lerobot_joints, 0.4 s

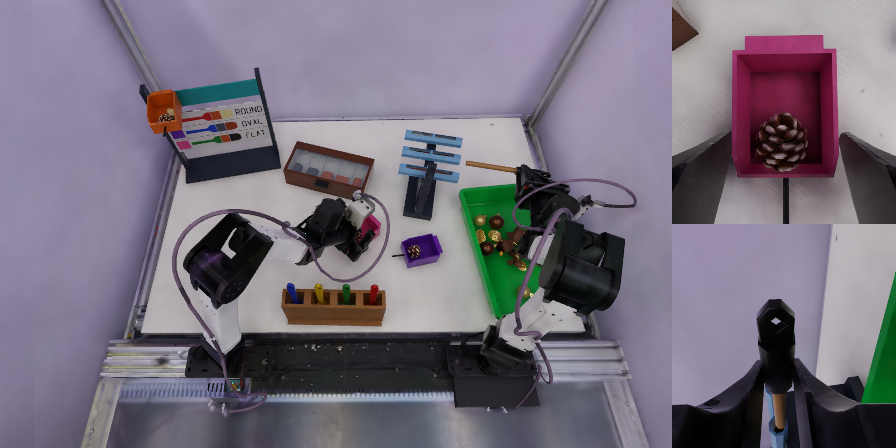R joints -26 98 32 60 -12 88, 430 -432 163, 97 -23 -13, -12 2 -99, 22. L joints -40 108 48 23 9 7, 330 -1 27, 50 -62 -60, -78 -62 0, 86. Camera -157 29 973, 48 2 -88, 0 -100 -3
{"right_j1.pos": -26.1, "right_j2.pos": 97.9, "right_j3.pos": 31.8, "right_j4.pos": 59.7, "right_j5.pos": -12.4, "right_j6.pos": 87.8, "right_grip.pos": 25, "left_j1.pos": -40.5, "left_j2.pos": 108.0, "left_j3.pos": 47.9, "left_j4.pos": 23.0, "left_j5.pos": 8.7, "left_j6.pos": 7.1, "left_grip.pos": 99}

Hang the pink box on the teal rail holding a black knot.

{"right_j1.pos": -26.1, "right_j2.pos": 97.9, "right_j3.pos": 31.8, "right_j4.pos": 59.7, "right_j5.pos": -12.4, "right_j6.pos": 87.8, "right_grip.pos": 0, "left_j1.pos": -40.5, "left_j2.pos": 108.3, "left_j3.pos": 47.9, "left_j4.pos": 24.6, "left_j5.pos": 8.8, "left_j6.pos": 6.9, "left_grip.pos": 99}
